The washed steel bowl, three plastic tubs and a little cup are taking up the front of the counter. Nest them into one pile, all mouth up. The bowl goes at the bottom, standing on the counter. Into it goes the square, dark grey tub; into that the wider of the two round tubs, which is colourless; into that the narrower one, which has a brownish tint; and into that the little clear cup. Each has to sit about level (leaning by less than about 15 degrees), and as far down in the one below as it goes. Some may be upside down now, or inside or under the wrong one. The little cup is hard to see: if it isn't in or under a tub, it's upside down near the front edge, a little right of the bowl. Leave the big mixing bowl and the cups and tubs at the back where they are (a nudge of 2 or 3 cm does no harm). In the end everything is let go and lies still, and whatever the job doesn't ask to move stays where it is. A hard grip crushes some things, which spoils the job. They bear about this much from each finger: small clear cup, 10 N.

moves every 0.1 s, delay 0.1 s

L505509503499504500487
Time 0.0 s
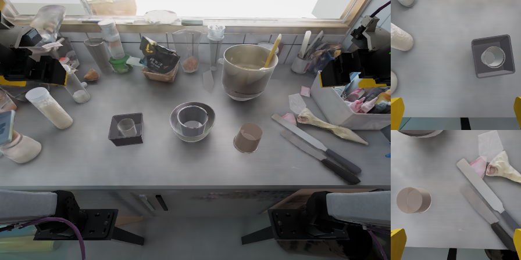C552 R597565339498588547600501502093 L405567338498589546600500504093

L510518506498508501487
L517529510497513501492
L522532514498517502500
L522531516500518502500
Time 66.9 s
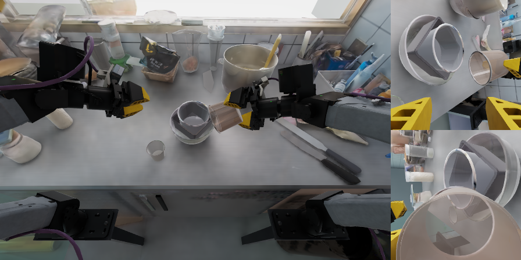C552 R528596344419546535549587500085 L469583339576549542557418492043

R465454495505504532500 L536473505497496469500
R476457498507503525500 L525474505500497476500
R480461501507504522500 L522475507500497478500
R484466503507505520500 L520478508500496480500
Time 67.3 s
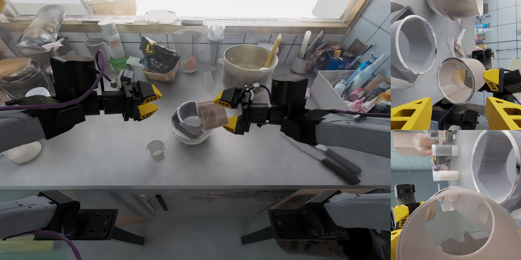C552 R518591341411528536528596496085 L479580338585532542536407499043

R483474501505504518500 L520484507499496482500
R487479501504504515500 L515487506500497486500
R490478502505504514500 L512486507501496487500
R492478501506504513500 L511486506501496488500
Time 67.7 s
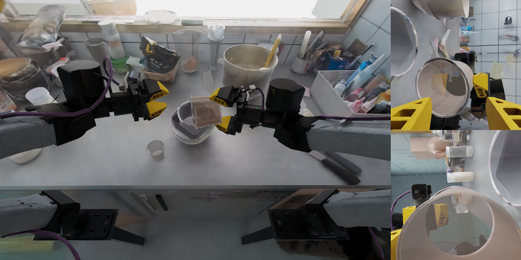C552 R513589340409517538516598494085 L484578339588521543522403503043

R491481500506504513500 L511489504501497489500
R491482500505503512500 L511490504500497489500
R492482500505503512500 L510490505501497490500
R494481500506503512500 L509491504501497491500
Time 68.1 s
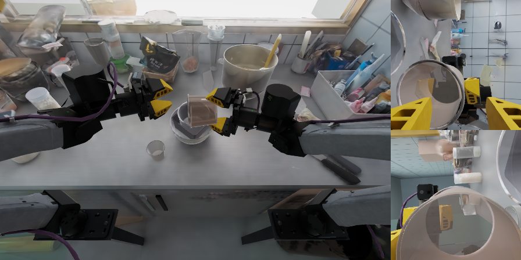C552 R510589340409511540510599493085 L487577340588515544514401505043

R497481500506503510500 L506491503502498493500
R499481500506502508500 L503492502502498495500
R500480501506502507500 L501493502502498496500
R500482500506502506500 L501495502502499497500
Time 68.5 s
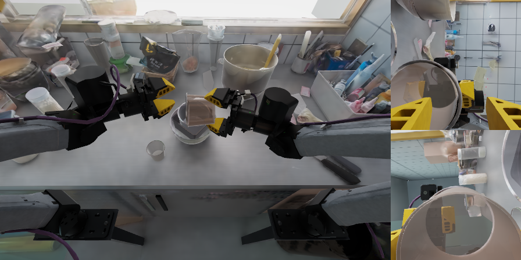C552 R509588340409507542505600493085 L489576340588511546509401506043

R500483500506501506500 L502496501
R500484499506501505500 L502497501
R500486499505501504500 L501498501
R500490499504501503500
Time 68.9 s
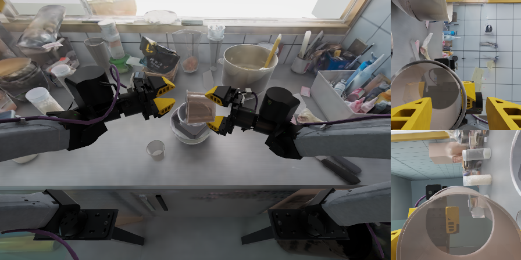C552 R509586340410503543502600496085 L489575341588508546507400505043

R501493499502500502500
R501495499
R501497499
R501498499
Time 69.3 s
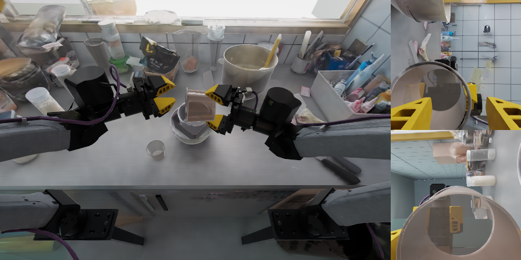C552 R509584340410501543500600498085 L489574341588507547506400504043

R501498499
R501498499
R501498500
R501498500
R500498499
R500498499
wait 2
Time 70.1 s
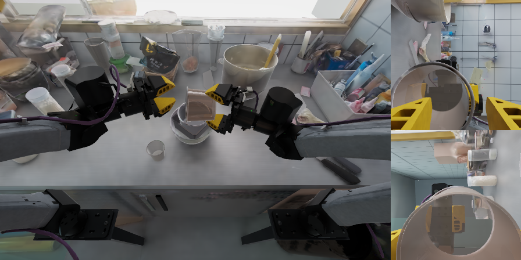C552 R509584340410500543500600498085 L489574341588507547506400504043

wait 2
L504497500500499501500
L507494500
L512494501
L514494503
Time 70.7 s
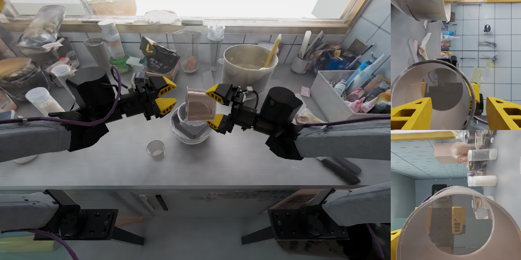C552 R509583340410500543500600498085 L491574340588508546506400504043

L516493505
L517490505
L517487505
L516486505
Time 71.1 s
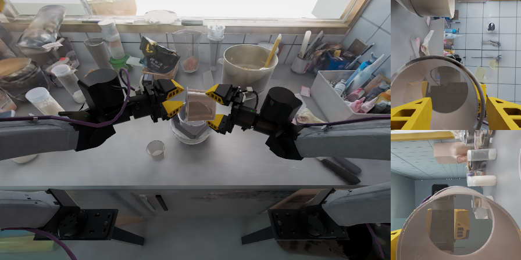C552 R509584340410501543500600498085 L496576339588510546508401506043

L513486506
L511486506502498499500
L510485506502498499500
L510484505502498499500
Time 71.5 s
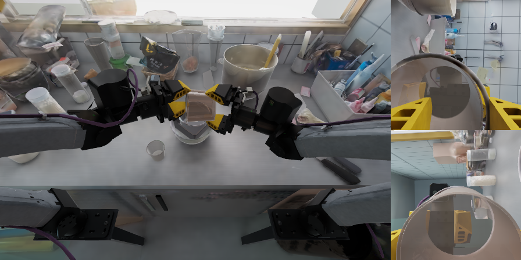C552 R509584340410501543500600498085 L500577340588511546509401506043

L510485505
L510488505
L508490505
L505489504
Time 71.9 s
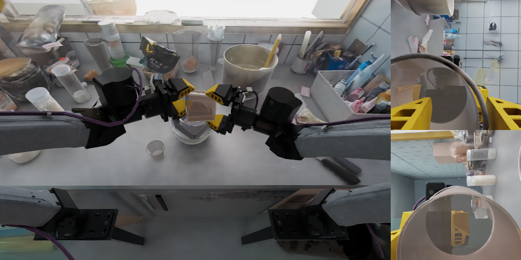C552 R509584340410501543500600498085 L503576340588511547509401506043

L503487504
L502486504
L502486504
L502486504
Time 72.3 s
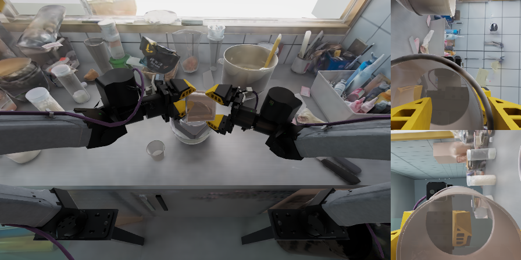C552 R509584340410501543500600498085 L503576340588511547509401506043

L502489503
L501496501
L500502500
L500503500
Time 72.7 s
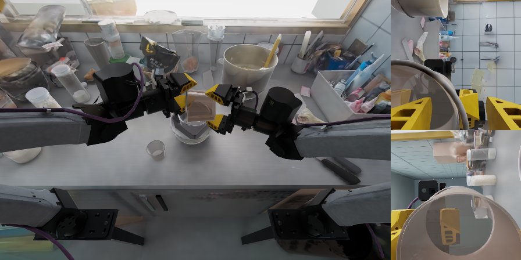C552 R509584340410501543500600498085 L504573341587509548508400504043

hold
hold
hold
hold
